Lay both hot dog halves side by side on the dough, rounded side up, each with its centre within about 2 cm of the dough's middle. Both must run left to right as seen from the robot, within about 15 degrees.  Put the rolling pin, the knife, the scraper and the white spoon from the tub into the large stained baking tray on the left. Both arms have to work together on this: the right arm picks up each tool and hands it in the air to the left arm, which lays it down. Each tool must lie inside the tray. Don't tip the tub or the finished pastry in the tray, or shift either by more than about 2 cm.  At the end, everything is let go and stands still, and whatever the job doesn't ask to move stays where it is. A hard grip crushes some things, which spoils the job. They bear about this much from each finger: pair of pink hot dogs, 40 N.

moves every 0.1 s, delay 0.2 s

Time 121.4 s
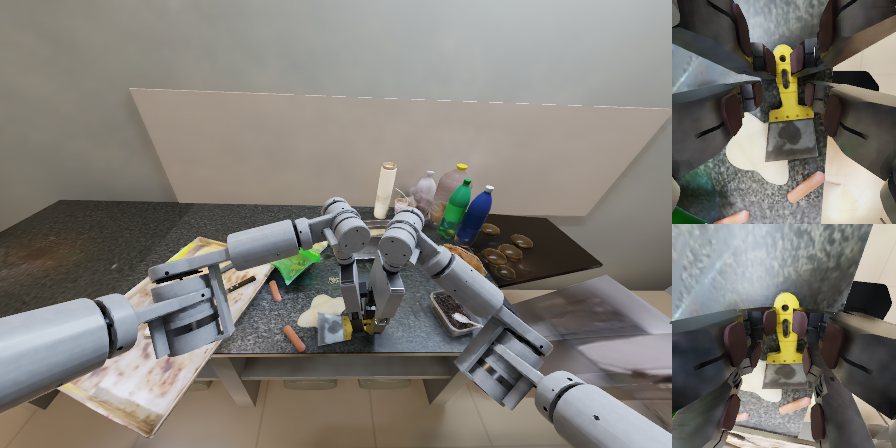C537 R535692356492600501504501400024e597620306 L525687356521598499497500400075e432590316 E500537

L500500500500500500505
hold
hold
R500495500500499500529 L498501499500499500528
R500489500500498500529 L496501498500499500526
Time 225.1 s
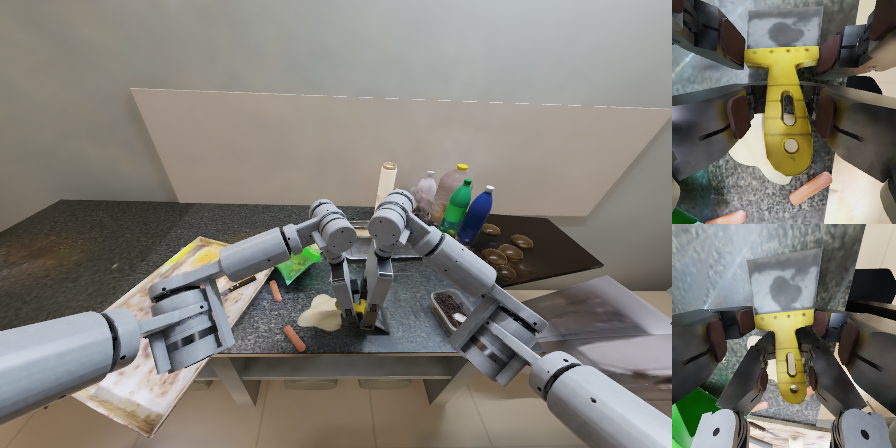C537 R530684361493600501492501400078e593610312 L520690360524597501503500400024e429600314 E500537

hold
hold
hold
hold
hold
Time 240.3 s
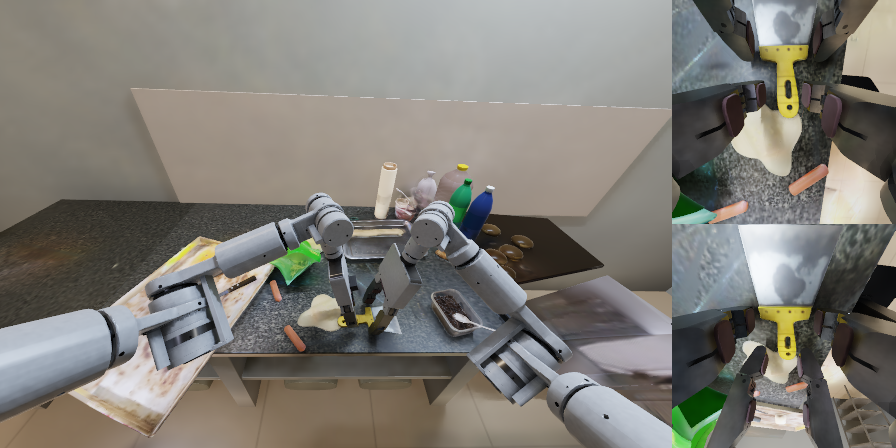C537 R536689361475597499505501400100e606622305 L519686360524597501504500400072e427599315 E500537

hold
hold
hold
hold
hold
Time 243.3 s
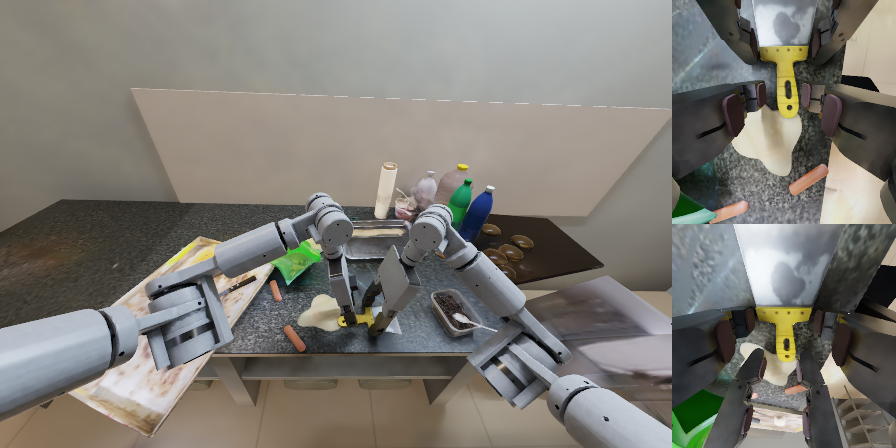C537 R536691361475597499505500400100e606623304 L519685360524597501504500400072e427599315 E500537

hold
hold
hold
hold
hold
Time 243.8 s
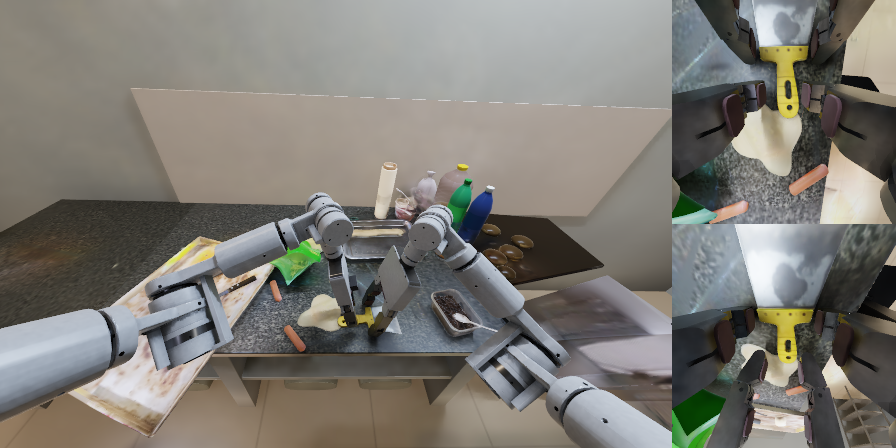C537 R536692362475597500504501400101e605624303 L519685360524597501504500400071e427599315 E500537

hold
L501501500500500500506
hold
hold
hold
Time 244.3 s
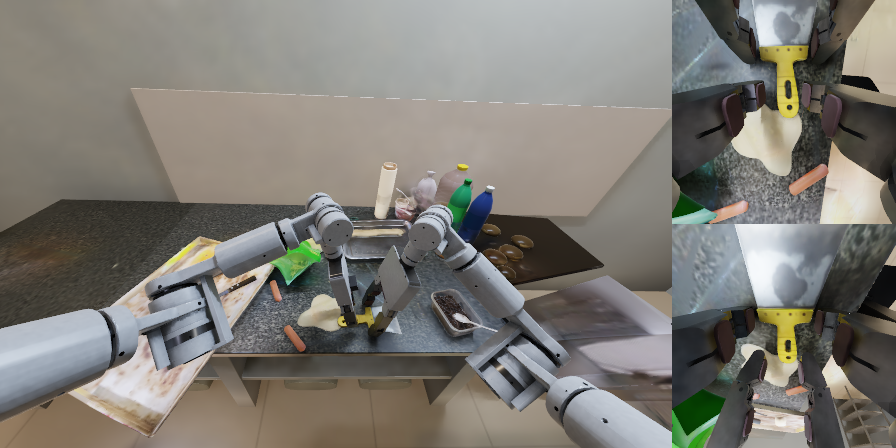C537 R536692362475597500504501400101e605624303 L519686360524597501504500400068e427599315 E500537

hold
hold
hold
hold
L499500500500500500505
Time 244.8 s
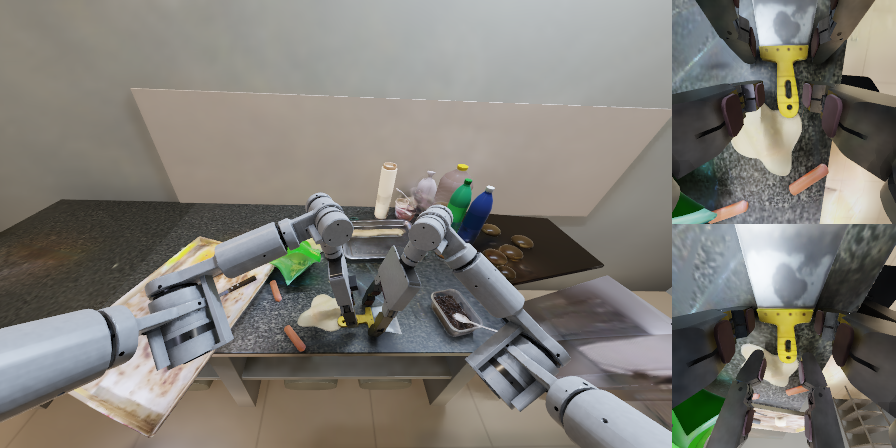C537 R536692362475597500504501400101e605624303 L519686360524597501504500400066e427599315 E500537

hold
hold
L500500500500500500506
hold
hold
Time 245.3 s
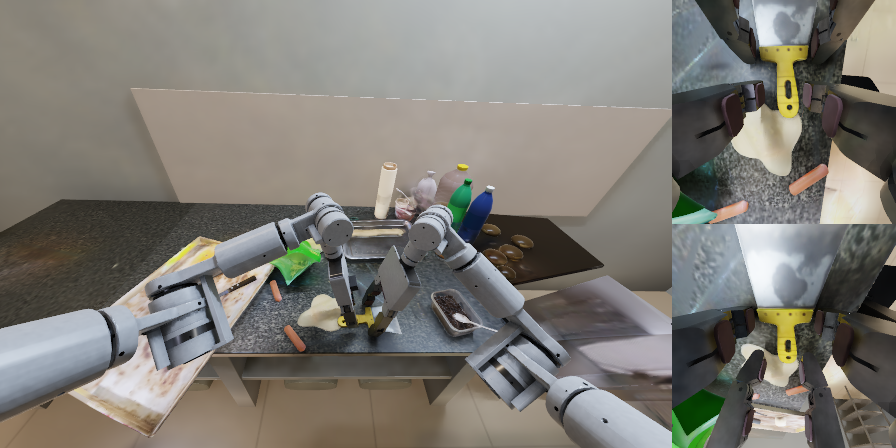C537 R536692362475597500504501400101e605624303 L519686360524597501504500400068e427599315 E500537

hold
hold
hold
hold
hold
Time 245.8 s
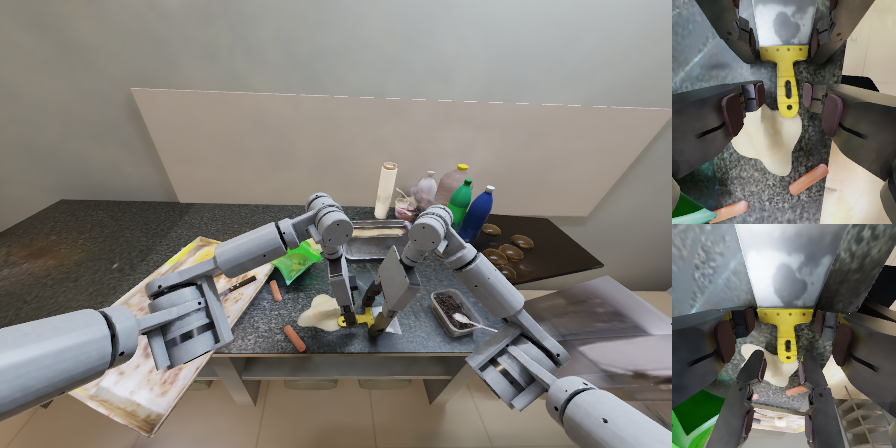C537 R536692362475597500504501400101e605624303 L519686360524597501504500400071e427599315 E500537

L500501500500500500505
hold
hold
L500500500500500500505
hold
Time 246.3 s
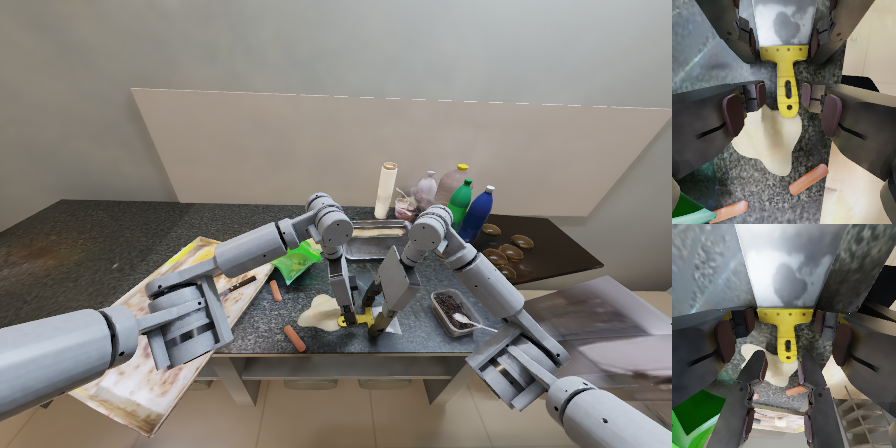C537 R536692362475597500504501400101e605624303 L519686360524597501504500400071e427599315 E500537

hold
hold
hold
L500501500500500500505
hold
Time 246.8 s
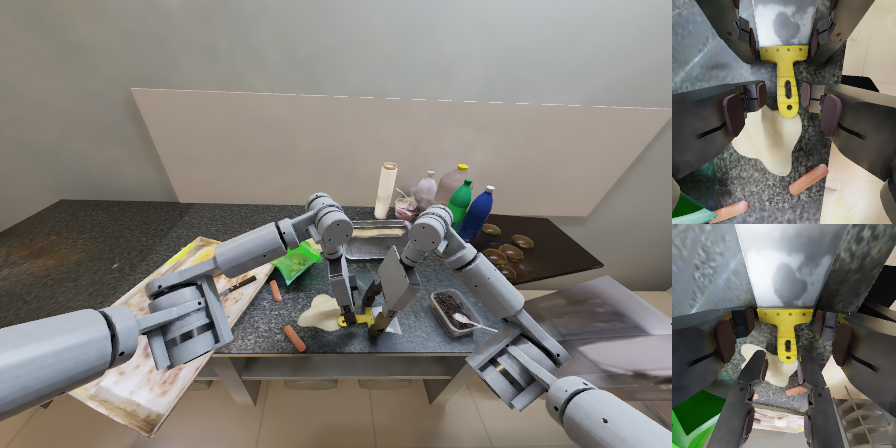C537 R536692362475597500504501400101e605624303 L519686360524597501504500400071e427599315 E500537

hold
L500500500500500500506
hold
hold
hold
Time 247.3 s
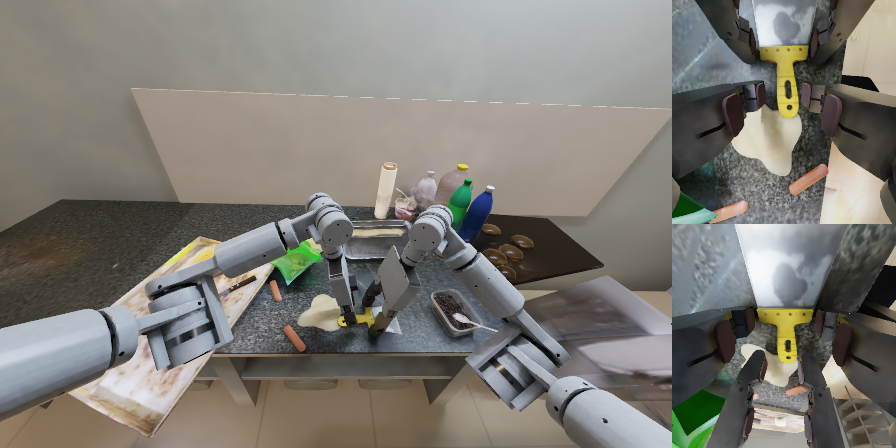C537 R536692362475597500504501400101e605624303 L519686360524597501504500400069e427599315 E500537

hold
hold
hold
hold
L500500500500500500505
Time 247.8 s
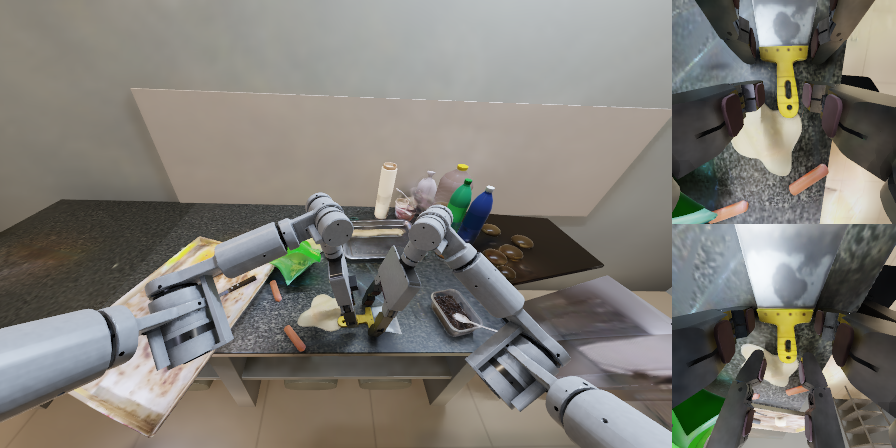C537 R536692362475597500504501400101e605624303 L519686360524597501504500400066e427599315 E500537

hold
hold
L500501500500500500506
hold
hold
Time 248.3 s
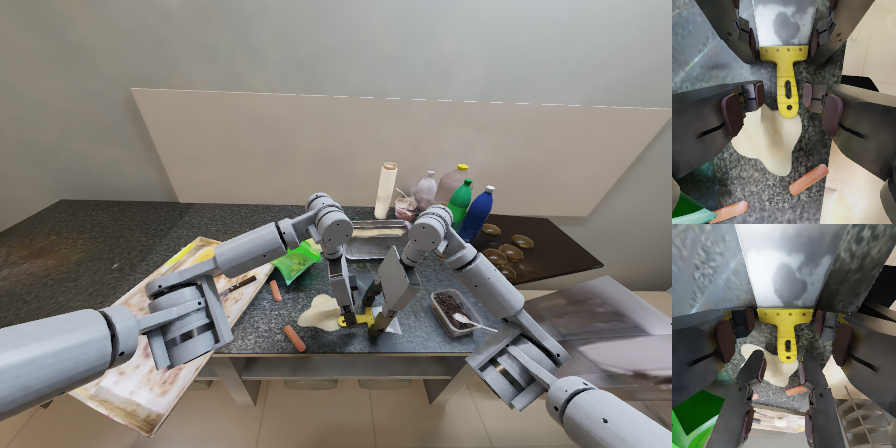C537 R536692362475597500504501400101e605624303 L519685360524597501504500400068e427599315 E500537

hold
hold
hold
hold
hold
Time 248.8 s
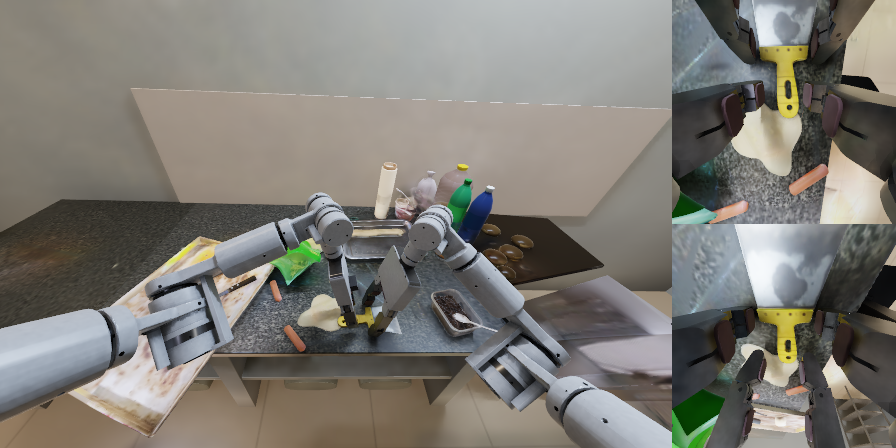C537 R536692362475597500504501400101e605624303 L519685360524597501504500400070e427599315 E500537

L500500500500500500505
hold
hold
L500501500500500500506
hold
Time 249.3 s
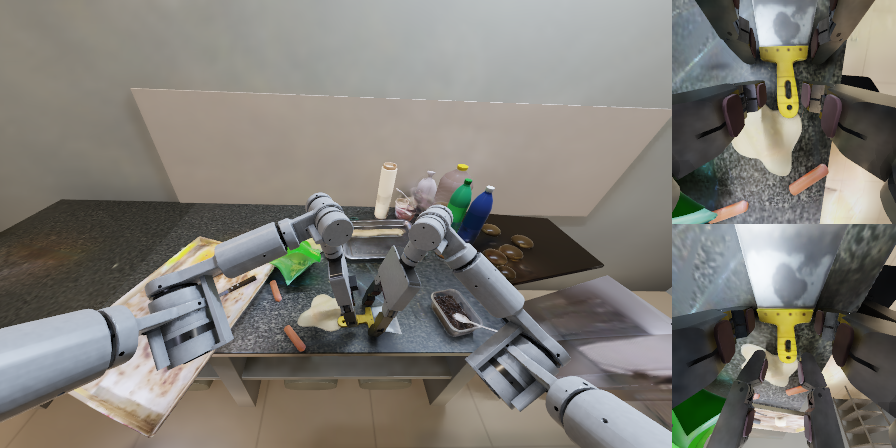C537 R536692362475597500504501400101e605624303 L519685360524597501504500400072e427599315 E500537

hold
hold
hold
hold
hold
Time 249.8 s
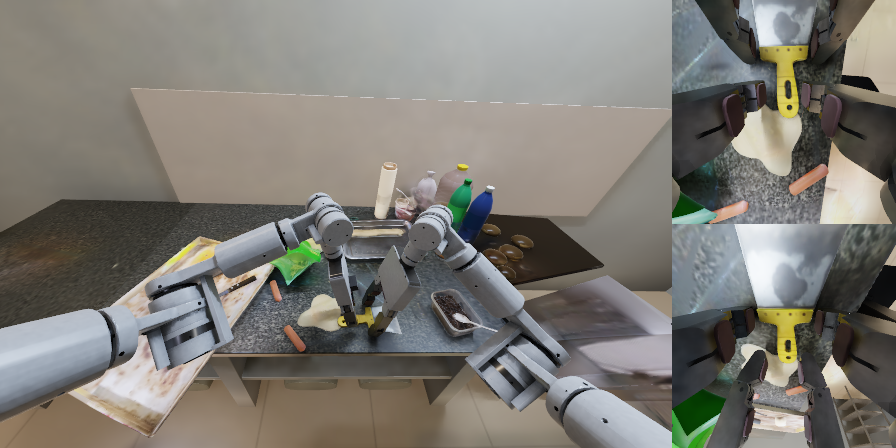C537 R536692362475597500504501400101e605624303 L519685360524597501504500400071e427599315 E500537

hold
L500500500500500500505
hold
hold
L500500500500500500505
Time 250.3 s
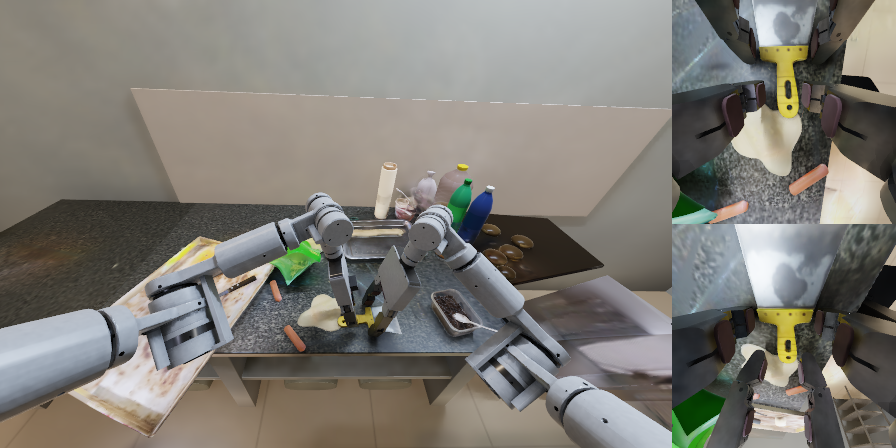C537 R536692362475597500504501400101e605624303 L519685360524597501504500400067e427599315 E500537

hold
hold
R500500500500500500476
R500500500500500500476
L500501500500500500506
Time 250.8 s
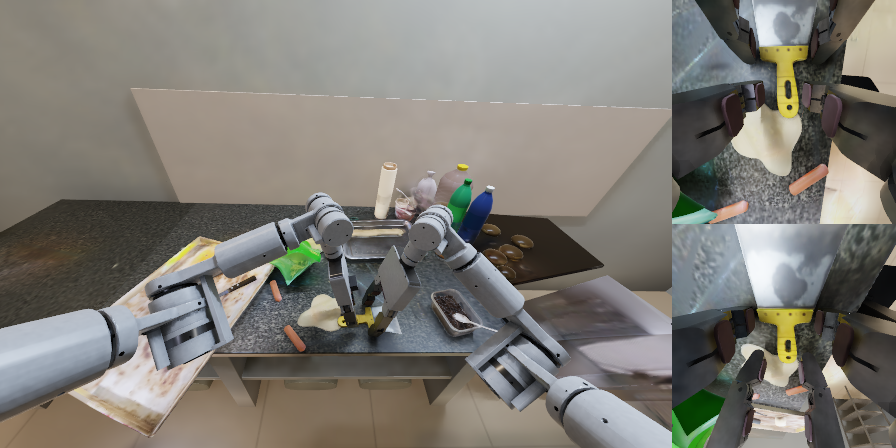C537 R536692361475597499504501400086e605624303 L519685360524597501504500400065e427599315 E500537

R501501500500500500509
hold
L500500500500500500505
hold
hold
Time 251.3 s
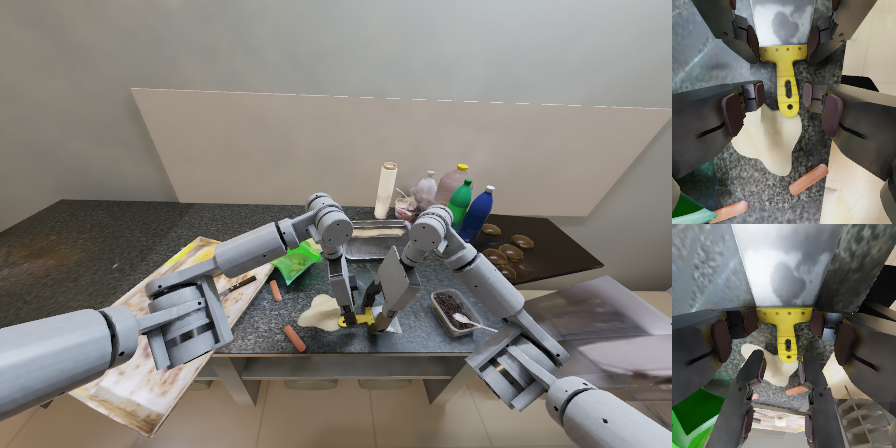C537 R536692361475597500504501400077e605624303 L519685360524597501504500400067e427599315 E500537

hold
hold
L500500500500500500505
hold
hold
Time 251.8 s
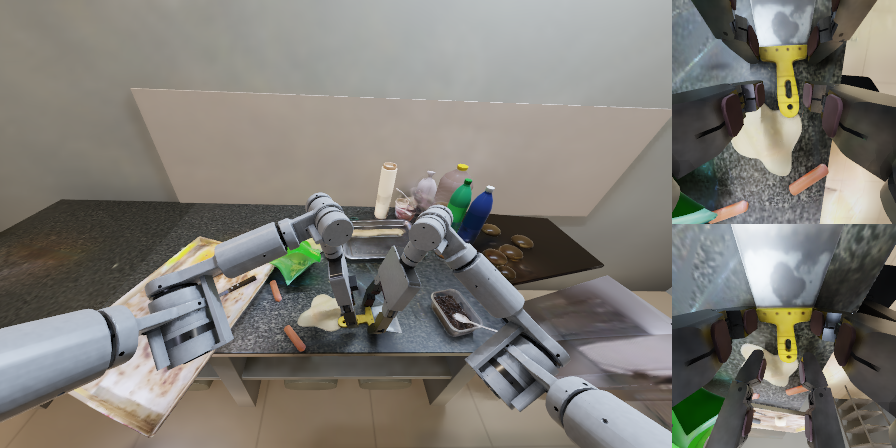C537 R536692361475597500504501400078e605624303 L519685360524597501504500400069e427599315 E500537

L500501500500500500506
hold
hold
hold
hold
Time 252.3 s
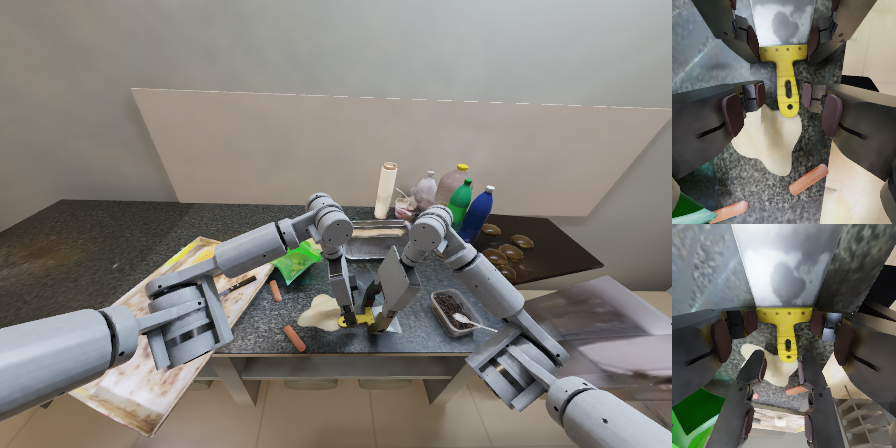C537 R536692361475597500504501400078e605624303 L519685360524597501504500400072e427599315 E500537

hold
hold
hold
L500500499500500500505
hold
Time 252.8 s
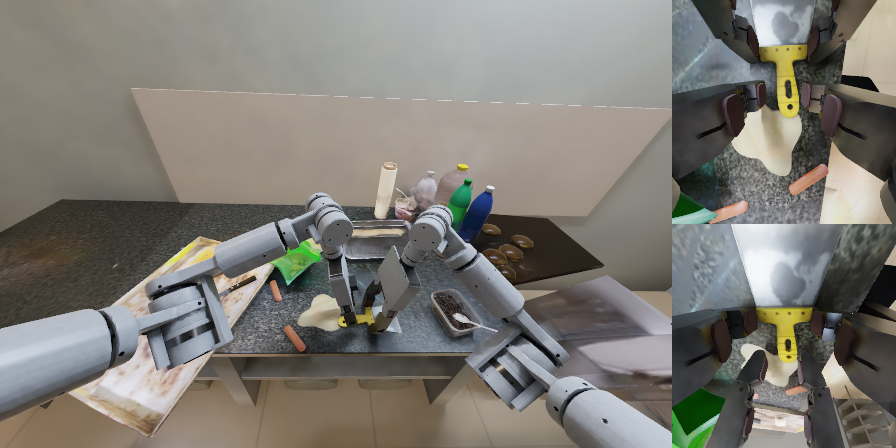C537 R536692361475597500504501400078e605624303 L519685360524597501504500400072e427599315 E500537

hold
L500500500500500500505
hold
hold
hold
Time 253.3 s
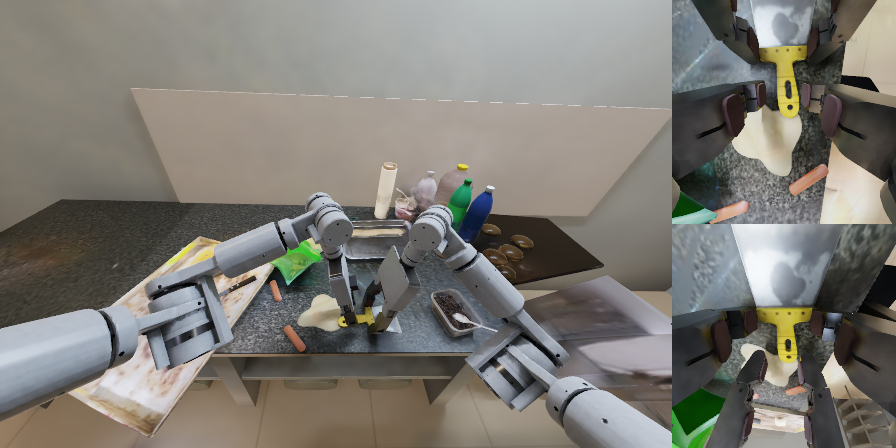C537 R536692361475597500504501400078e605624303 L519685360524597501503500400071e427599315 E500537

hold
L500501500500500500505
hold
hold
L500500500500500500506
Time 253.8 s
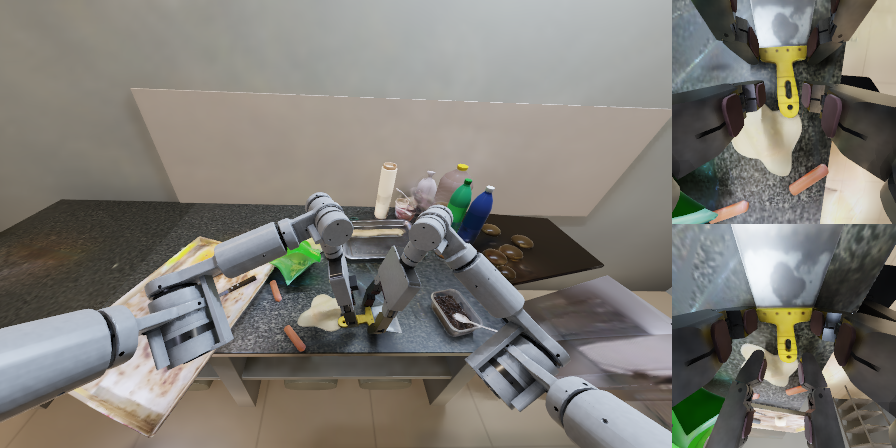C537 R536692361475597500504501400078e605624303 L519685360524597501503500400066e427599315 E500537

hold
hold
hold
hold
hold
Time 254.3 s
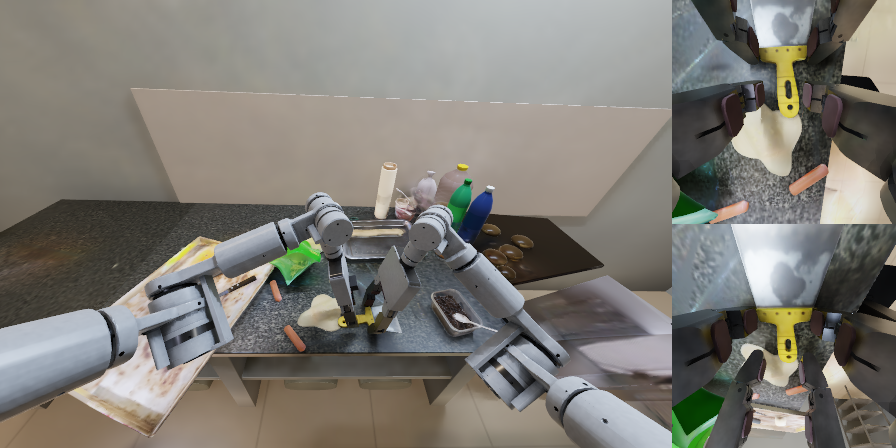C537 R536692361475597500504501400078e605624303 L519685360524597501503500400066e427599315 E500537

hold
hold
L500501500500500500505
hold
hold
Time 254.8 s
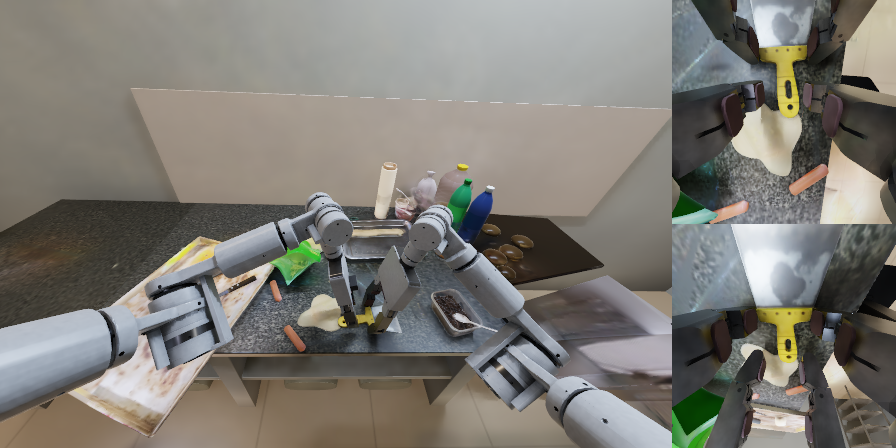C537 R536692361475597500504501400078e605624303 L519685360524597501503500400067e427599315 E500537

hold
hold
hold
hold
hold
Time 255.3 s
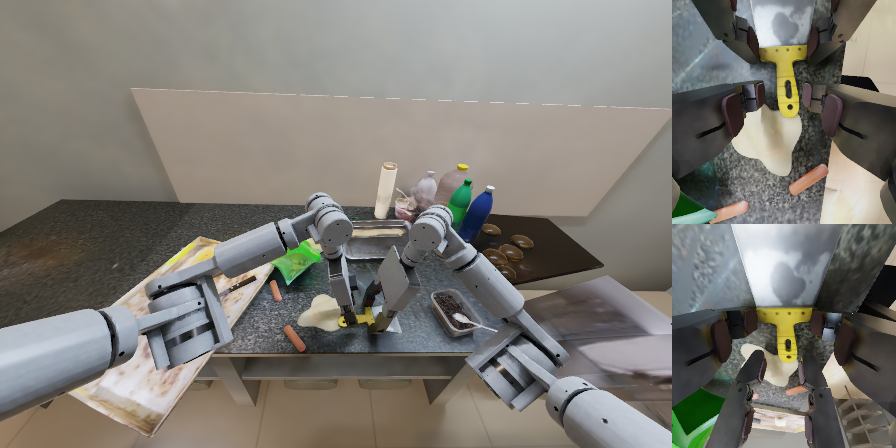C537 R536692361475597500504501400078e605624303 L519685360524597501503500400071e427599315 E500537

L500500500500500500505
hold
hold
L500500500500500500506
hold
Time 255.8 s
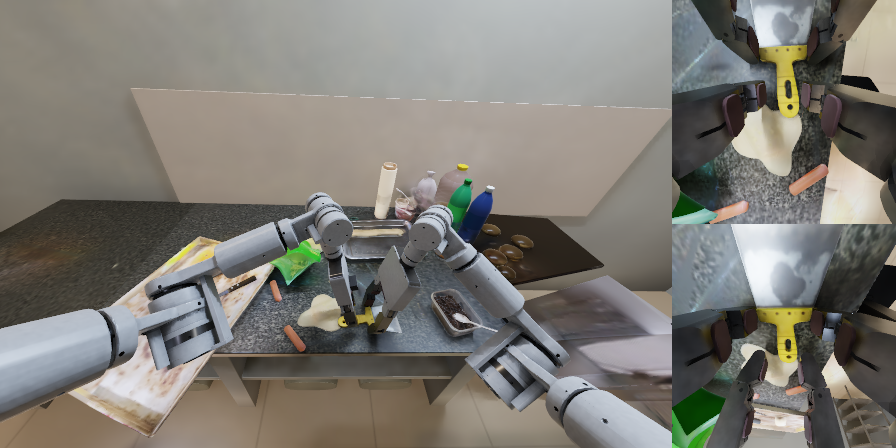C537 R536692361475597500504501400078e605624303 L519685360524597501503500400072e427599315 E500537

hold
L500500500500500500505
hold
hold
hold
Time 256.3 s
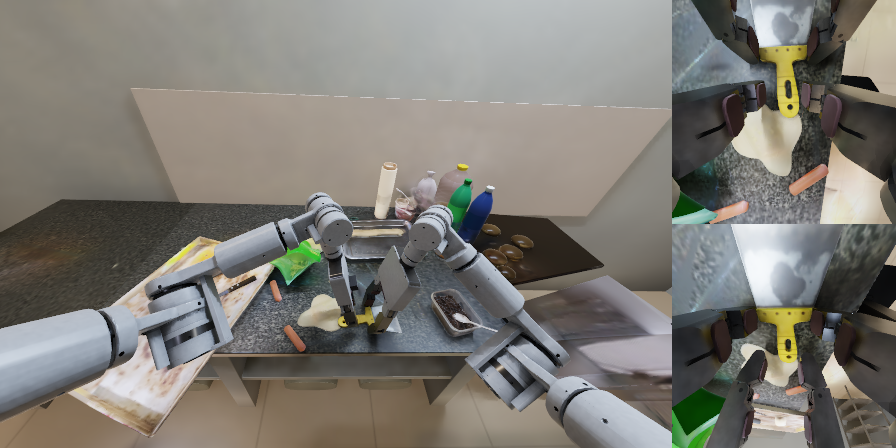C537 R536692361475597500504501400078e605624303 L519685360524597501503500400069e427599315 E500537

hold
hold
hold
hold
L500501500500500500506
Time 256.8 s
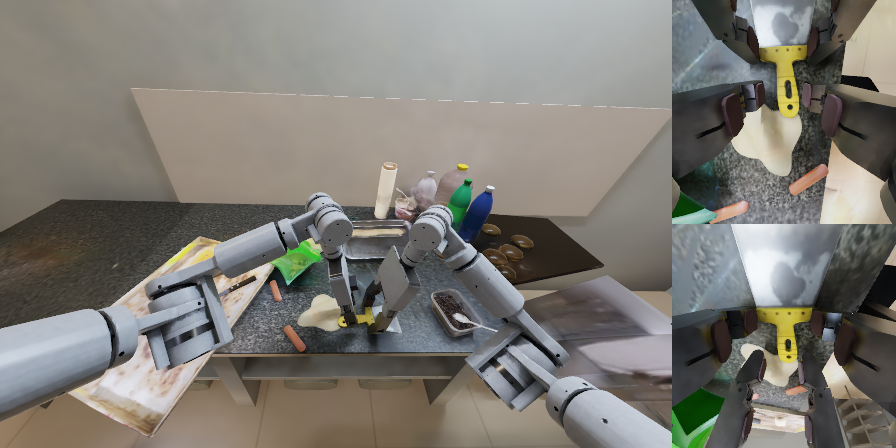C537 R536692361475597500504501400078e605624303 L519685360524597501503500400066e427599315 E500537

L500501500
hold
L500500500500500500506
hold
hold
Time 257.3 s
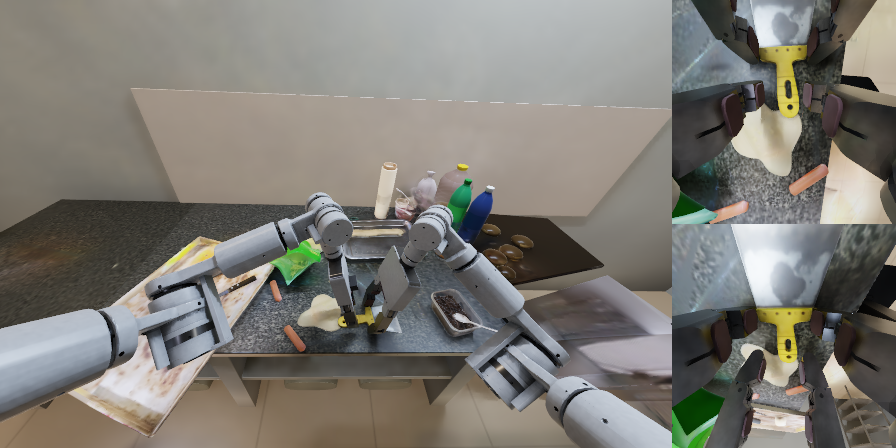C537 R536692361475597500504501400078e605624303 L519685360524597501503500400068e427599315 E500537

hold
hold
hold
hold
hold
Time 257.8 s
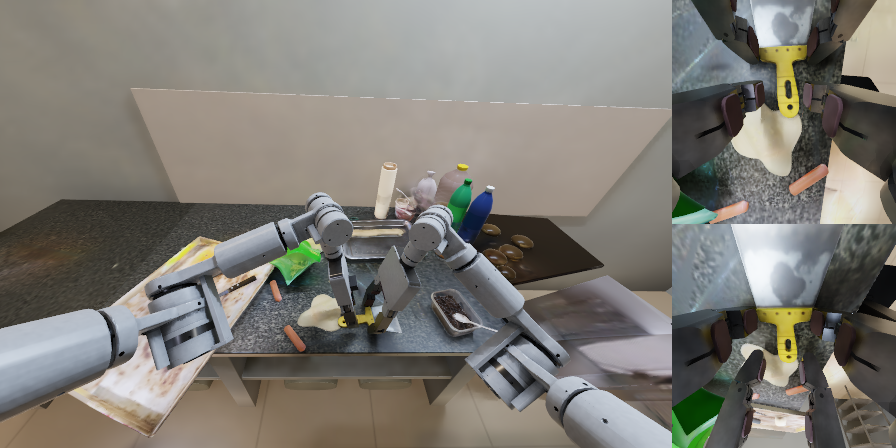C537 R536692361475597500504501400078e605624303 L519685360524597501503500400069e427599315 E500537

L501500500500500500505
hold
hold
hold
hold
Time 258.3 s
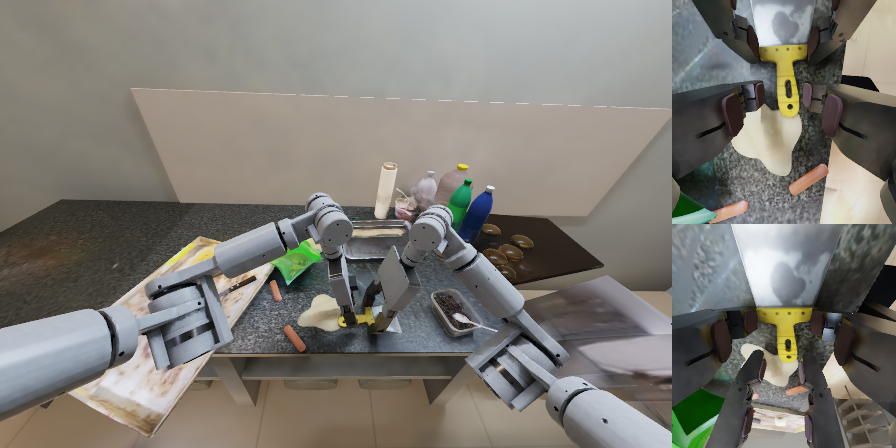C537 R536692361475597500504501400078e605624303 L519685360524597501504500400069e427599315 E500537

L500501500500500500507
hold
hold
hold
hold
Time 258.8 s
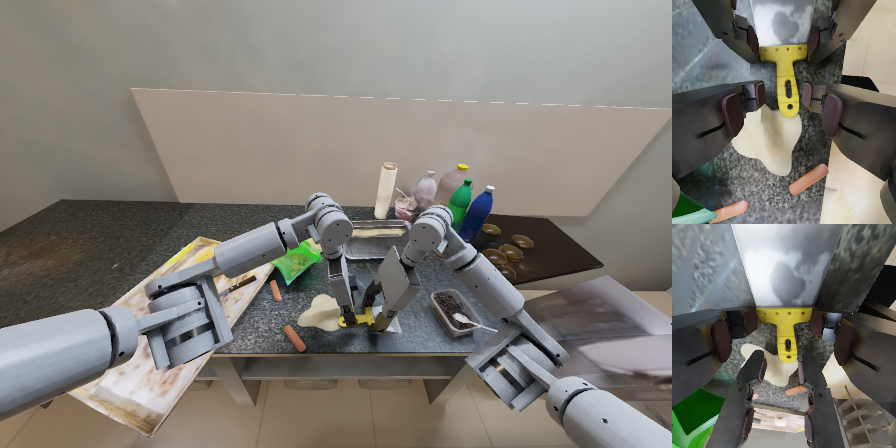C537 R536692361475597500504501400078e605624303 L519685360524597501504500400072e427599315 E500537

hold
hold
hold
L499500500500500500505
hold
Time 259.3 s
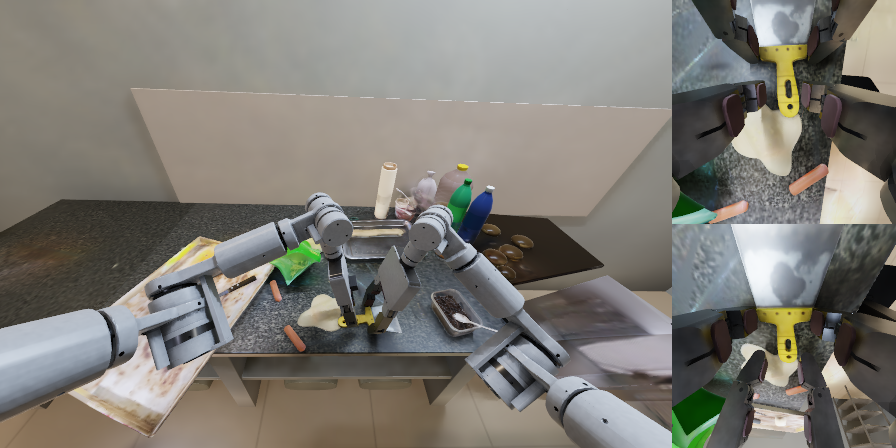C537 R536692361475597500504501400078e605624303 L519685360524597501504500400072e427599315 E500537

hold
L501500500500500500505
hold
hold
hold
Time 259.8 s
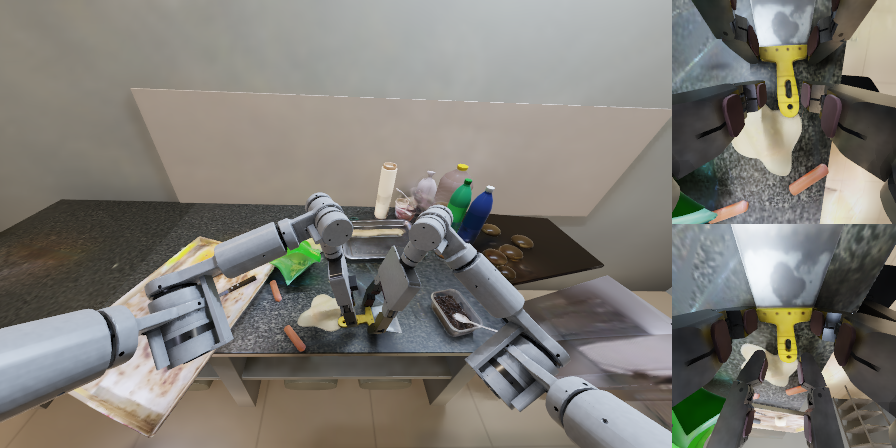C537 R536692361475597500504501400078e605624303 L519686360524597501504500400071e427599315 E500537

hold
L500501500500500500506
hold
hold
L500500500500500500505
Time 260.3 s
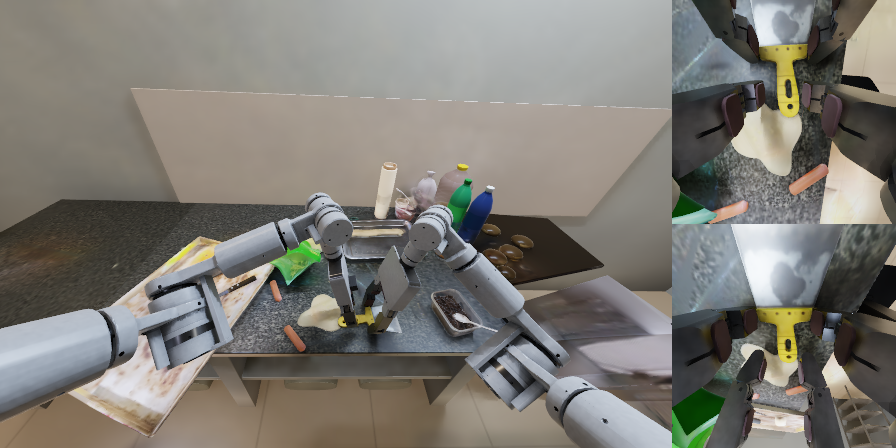C537 R536692361475597500504501400078e605624303 L519686360524597501504500400066e427599315 E500537

hold
hold
hold
hold
L500500500500500500505
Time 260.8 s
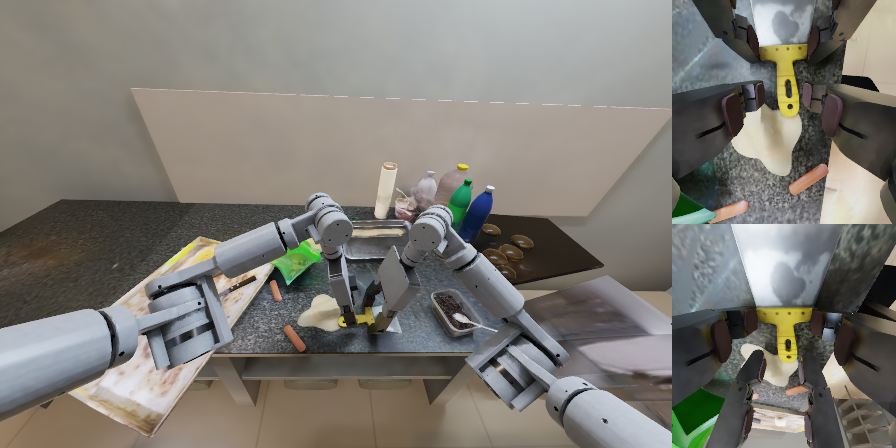C537 R536692361475597500504501400078e605624303 L519686360524597501504500400066e427599315 E500537

hold
hold
L500501500500500500505
hold
hold
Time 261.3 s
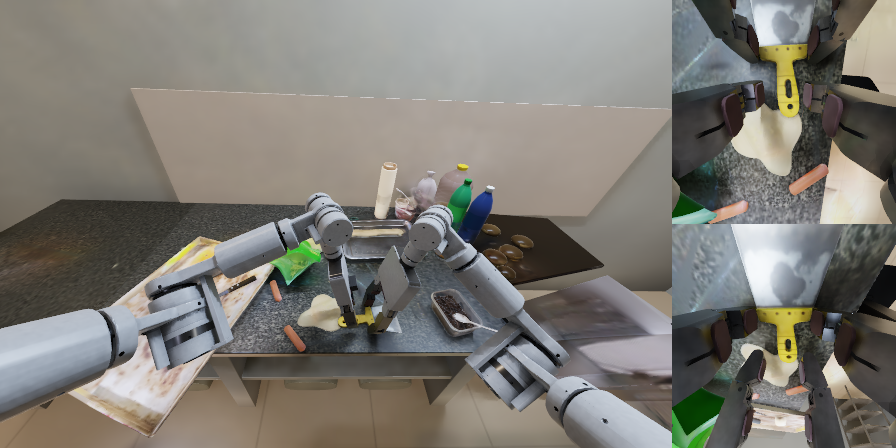C537 R536692361475597500504501400078e605624303 L519686360524597501504500400066e427599315 E500537

hold
hold
L500500500500500500505
hold
hold
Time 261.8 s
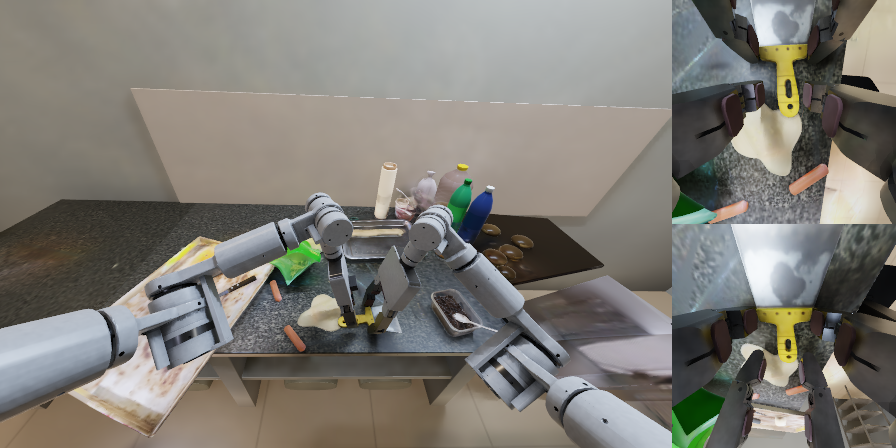C537 R536692361475597500504501400078e605624303 L519686360524597501504500400069e427599315 E500537

L500500500500500500506
hold
hold
hold
hold
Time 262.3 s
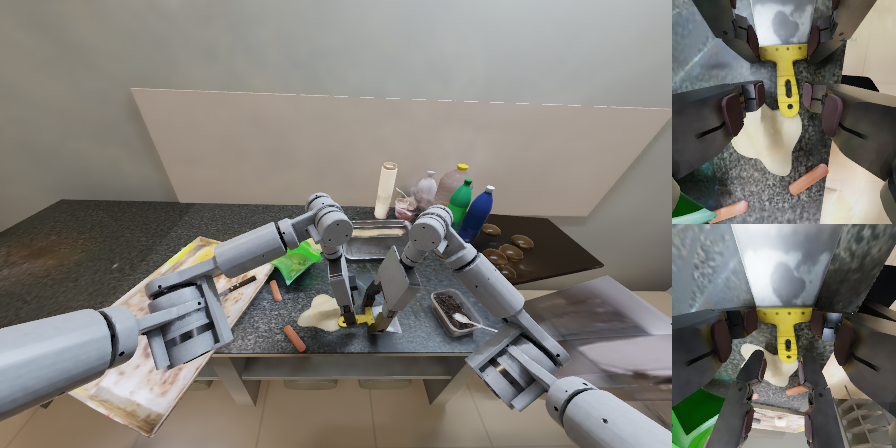C537 R536692361475597500504501400078e605624303 L519686360524597501504500400071e427599315 E500537

hold
hold
hold
R500500500500500500526 L498499499500498500505
R500500500500500500526 L496498498500496500500
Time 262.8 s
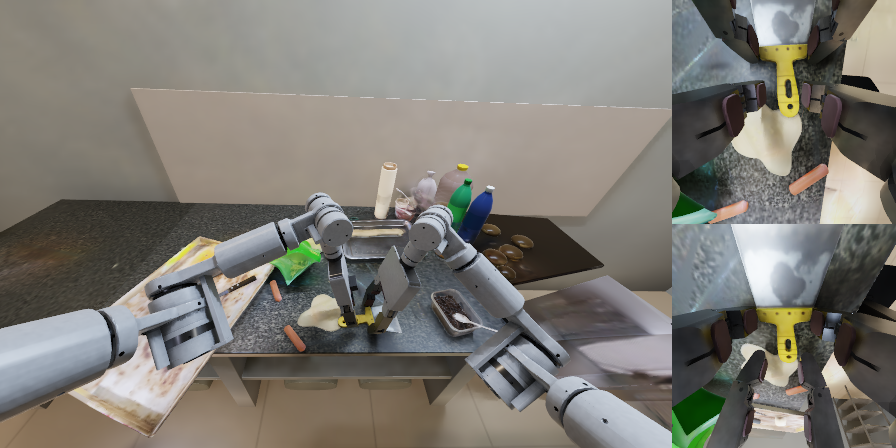C537 R536692361475597500504501400078e605624303 L519686360524597501504500400072e427599315 E500537

R499500500500499498509 L495497498500496500500
R499499500500499496500 L495497498500496500500
R500498500500499492500 L498499499
R500497500499499490500 L500500499500499500506
R499497500499499492500
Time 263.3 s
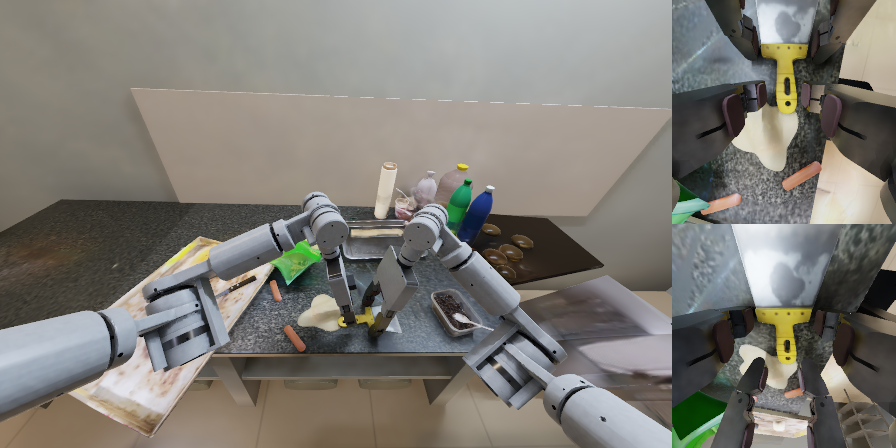C537 R536692361481598499505500400101e602622305 L517684360524597502510500401072e425601315 E500537

R499498501500499495500
L499501500500500500505
hold
hold
hold
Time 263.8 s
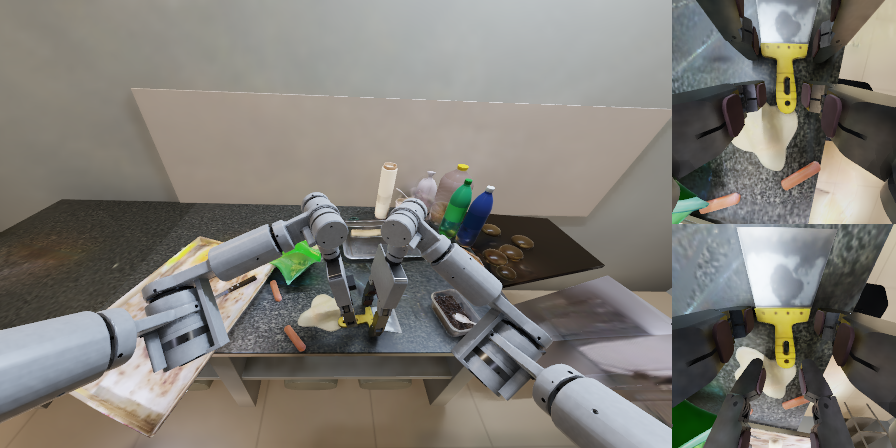C537 R536691361489599498507499400101e596617308 L517684359524597503510500401070e425601315 E500537

hold
hold
hold
hold
L500500500500500500506
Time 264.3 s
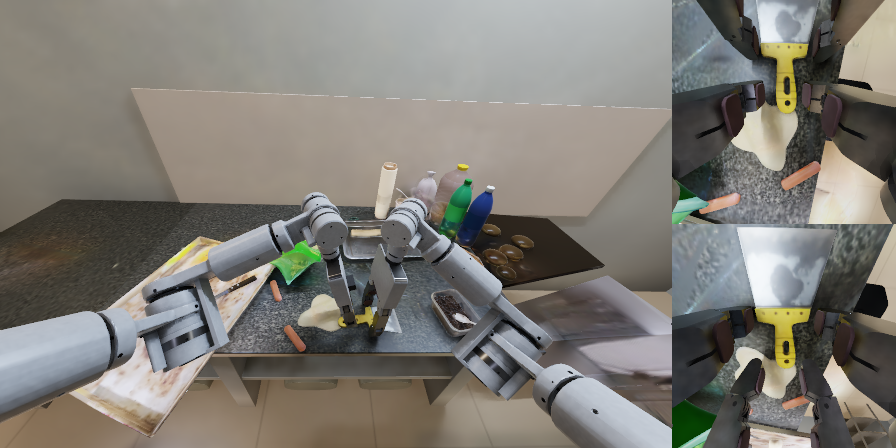C537 R536691361489599498507499400101e596617308 L517684359524597503510500401066e425601315 E500537

hold
hold
hold
hold
hold
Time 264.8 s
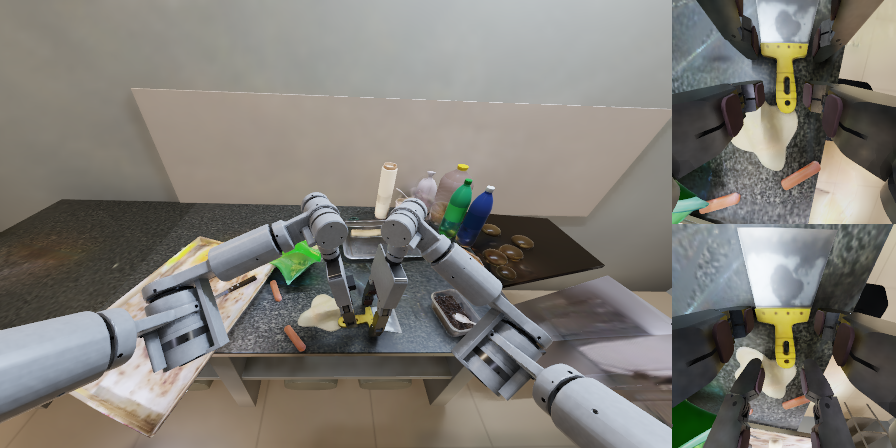C537 R536691361489599498507499400101e596617308 L517684359524597503510500401067e425601315 E500537

hold
hold
L500501500500500500505
hold
hold
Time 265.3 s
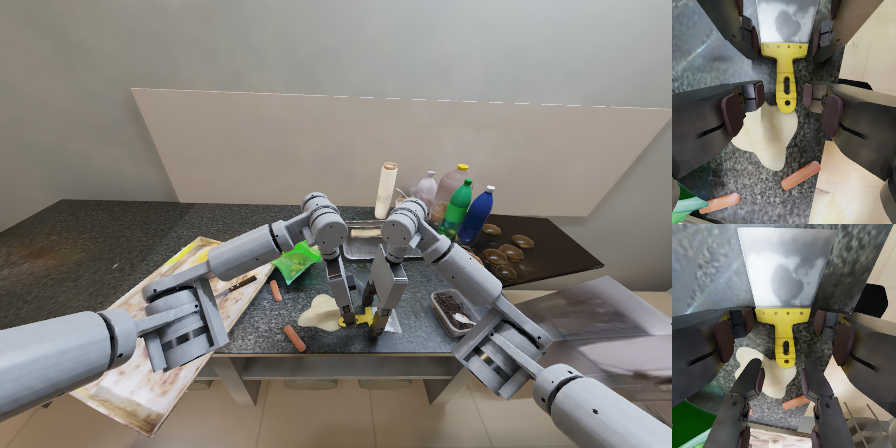C537 R536691361489599498507499400101e596617308 L517684359524597503510500401068e425601315 E500537

L500500500500500500505
hold
hold
hold
hold
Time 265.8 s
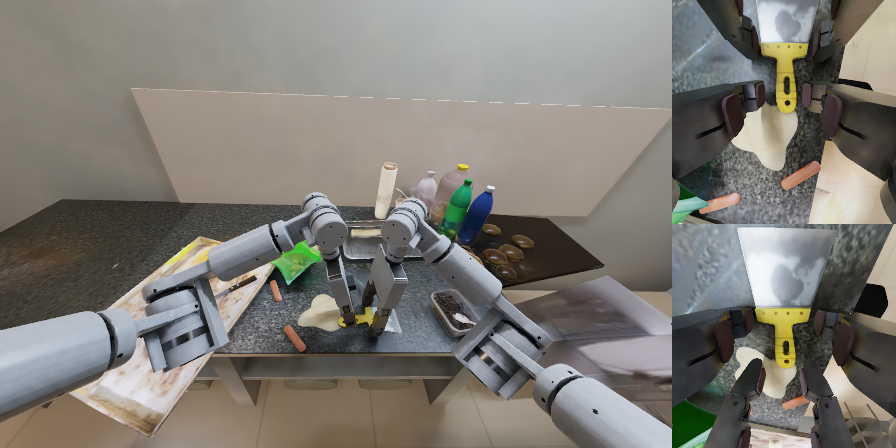C537 R536691361489599498507499400101e596617308 L517684359524597503510500401071e425601315 E500537

hold
hold
hold
L500501500500500500505
hold
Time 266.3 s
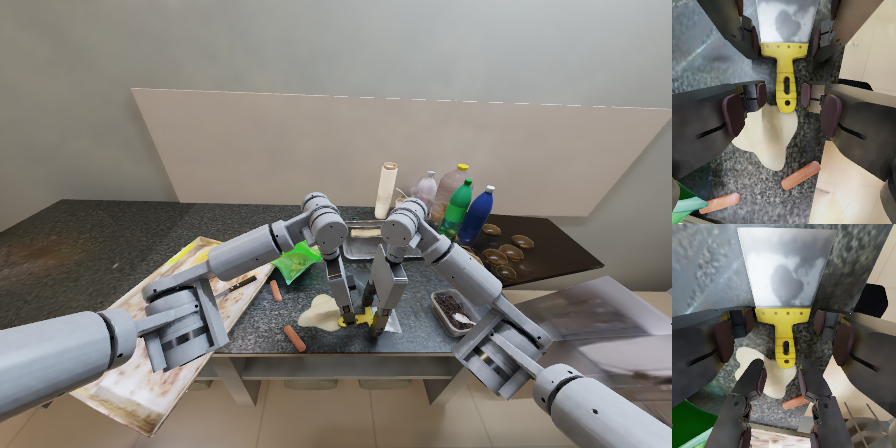C537 R536691361489599498507499400101e596617308 L517684359524597503510500401071e425601315 E500537

hold
L500500500500500500506
hold
hold
hold
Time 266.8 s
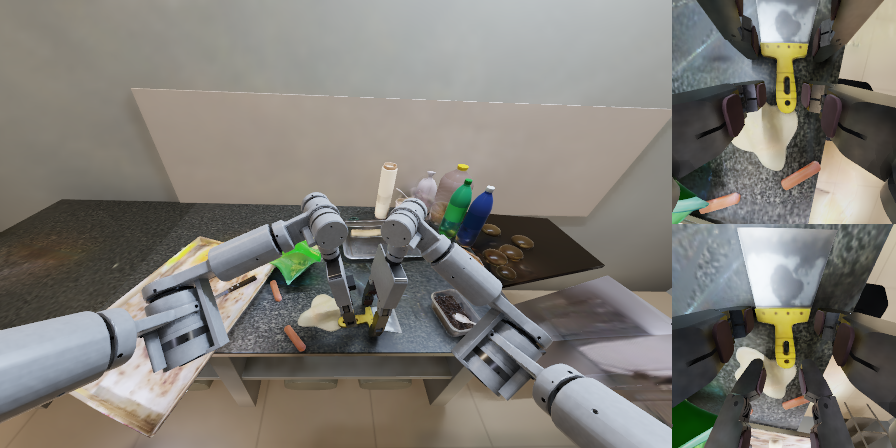C537 R536691361489599498507499400101e596617308 L517684359524597503510500401069e425601315 E500537

hold
L500500500500500500505
hold
hold
L500501500500500500505
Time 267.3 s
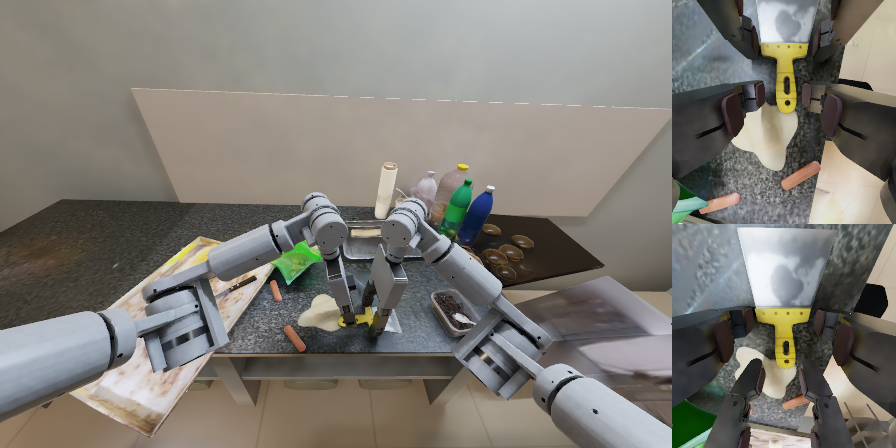C537 R536691361489599498507499400101e596617308 L517684359524597503510500401067e425601315 E500537

hold
hold
hold
hold
hold
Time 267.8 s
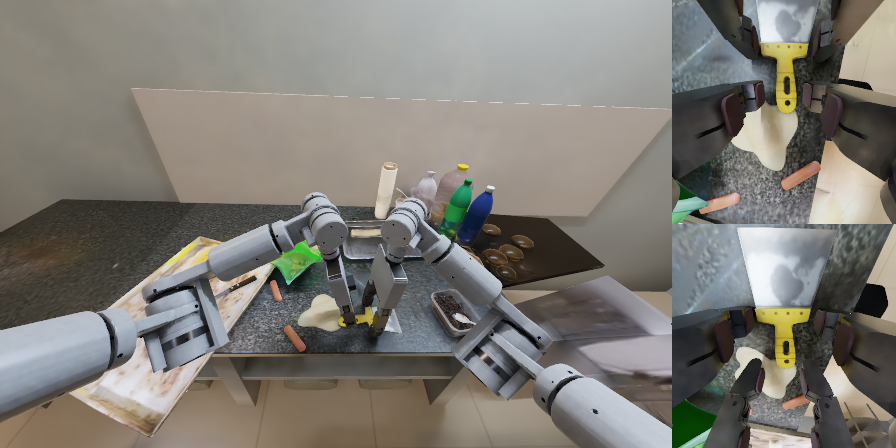C537 R536691361489599498507499400101e596617308 L517684359524597503510500401066e425601315 E500537

hold
hold
L500500500500500500506
hold
hold
